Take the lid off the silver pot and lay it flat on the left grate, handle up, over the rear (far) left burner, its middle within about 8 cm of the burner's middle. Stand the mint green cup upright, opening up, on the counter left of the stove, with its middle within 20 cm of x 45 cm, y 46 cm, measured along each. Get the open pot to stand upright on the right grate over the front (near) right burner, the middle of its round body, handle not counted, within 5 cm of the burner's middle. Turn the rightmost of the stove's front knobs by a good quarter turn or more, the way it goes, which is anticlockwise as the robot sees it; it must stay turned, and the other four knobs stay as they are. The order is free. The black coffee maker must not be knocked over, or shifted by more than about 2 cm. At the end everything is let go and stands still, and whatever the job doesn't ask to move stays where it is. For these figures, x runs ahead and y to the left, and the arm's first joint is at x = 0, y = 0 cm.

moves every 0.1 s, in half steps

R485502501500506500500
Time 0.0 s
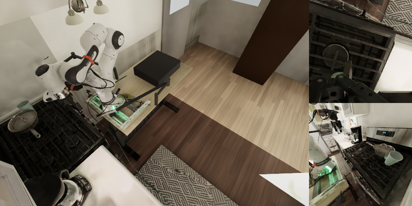C552 R373702386507600499593493463088e422629494

R469502503500510500500
R431506504502524500500
R396508506501536502500
R357510505501550502494
R334510506503558503494
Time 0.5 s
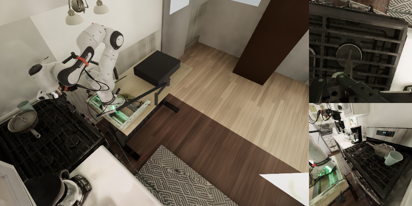C552 R359704388506600497585493448084e422626489

R320510505505562503492
R314510505506564501500
R312510503506566501494
R312512503506566501500
R310512502508566502494
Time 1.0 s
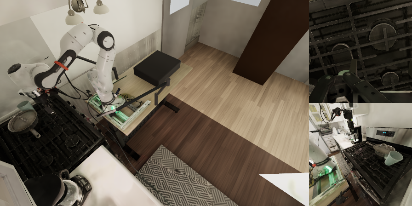C552 R327706390504600495558494419075e413618471

R310514502508564502500
R308514504508564502494
R308514504508564502500
R306514505508566502494
R306514505508566502500
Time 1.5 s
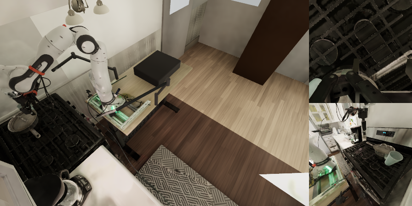C552 R295709392502600496521496402067e394614454

R306514505506564501493
R308514504506564501500
R323512501506560501500
R338512499504556499500
R365508497502546499500
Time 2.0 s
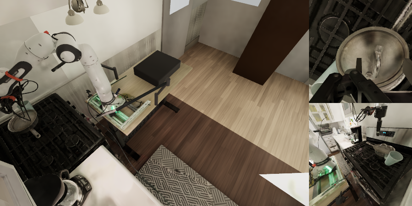C552 R263712395499600500484499401062e373619441

R388504496501540496500
R417500495501530496500
R440496494499524496500
R465494494499516496500
R481492495499512498500
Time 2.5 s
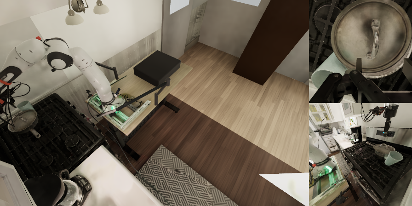C552 R250714394499600501470500405062e362624435

R491492496499508498500
R497492497497506497500
R500492498497506495500
R500494498497506495500
R498494500
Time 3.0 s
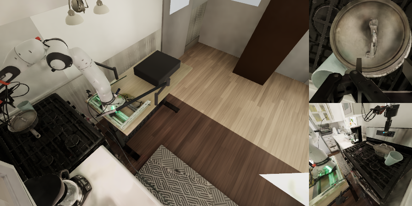C552 R249713394500600500468500405062e361625435

hold
hold
hold
hold
hold
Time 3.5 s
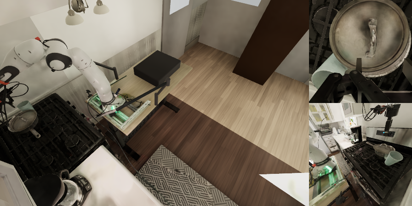C552 R249713394500600500467500406062e360625435

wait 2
R502514500
R501528502
R501560504500504500500
R501588506500506502500
R496600507499508504500
R498600508499508504500
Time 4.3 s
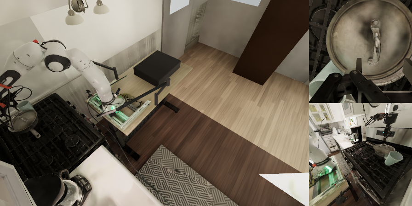C552 R249724395502600500464501407062e358627433

R499586506499506504500
R499574504
R500556502
R500542500
R502526500
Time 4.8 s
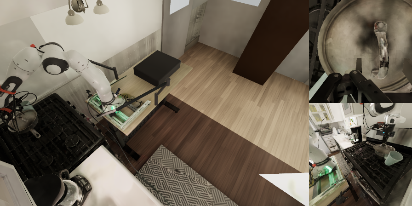C552 R249737395502600501462502408062e355629431

R502512500
R502506500499498506460
R502502500499498506460
R502502500499498504460
R504502501499498504460
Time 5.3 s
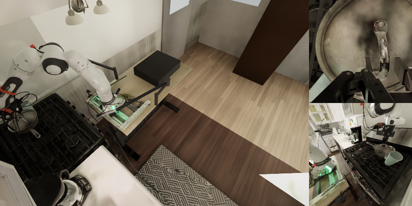C552 R248738395501600501462501408033e354630431

R504502501499498504462
R506500499500498502473
R506496499500498502482
R506494499500498500488
R506494499500498500488
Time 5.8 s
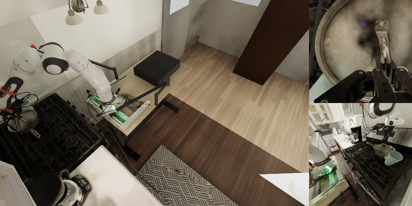C552 R248738395500600500462500408013e355629431

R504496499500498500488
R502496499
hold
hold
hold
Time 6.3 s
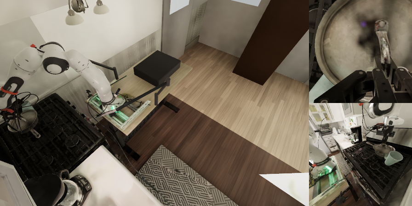C552 R249738395500600500462500407013e356629432

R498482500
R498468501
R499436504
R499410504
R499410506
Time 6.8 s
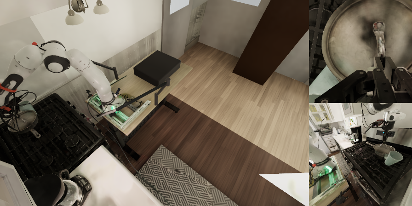C552 R249729394499600498463498407008e358627433

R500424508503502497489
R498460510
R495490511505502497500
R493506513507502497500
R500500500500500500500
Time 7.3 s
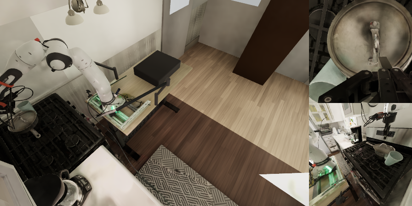C552 R250721394498600497463497407001e361625435

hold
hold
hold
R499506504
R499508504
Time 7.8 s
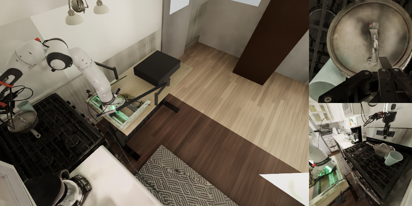C552 R250720393498600497463497407001e361624435

R497506503
R497504503
R495502503
R496502501
R496502501
R496502499
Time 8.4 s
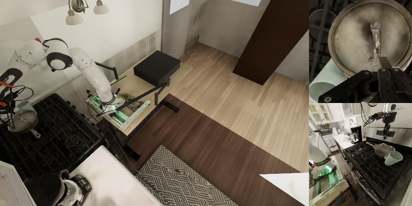C552 R250721394498600497463497407001e361624435

R497502497
R497502497
R496518499500500498540
R494536501502502499540
R491558502505502497540
R489574504505502497538
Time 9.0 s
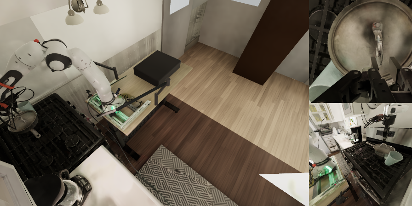C552 R250725394500600499463499407028e359626434

R489578504505502497528
R491576502502502499519
R494560501500502500510
R496546499
R498526500
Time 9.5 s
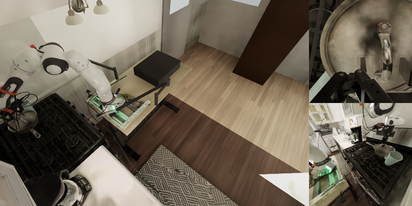C552 R249738395501600501462501407051e355629431

R498510500
R500500498498502501460
R500498498498502501460
R500498498498500501460
R502498499500500500463
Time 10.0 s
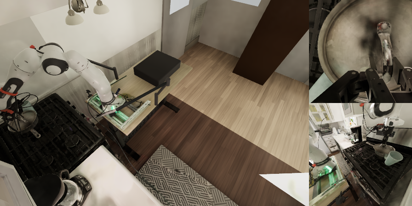C552 R248739395501600500462501407028e354630431

R502498500500500500473
R502498500500500500483
R504498501500500500488
R504498501500500500488
R504498501500500500488
R504498501
R504498501
R504498501
R504498501
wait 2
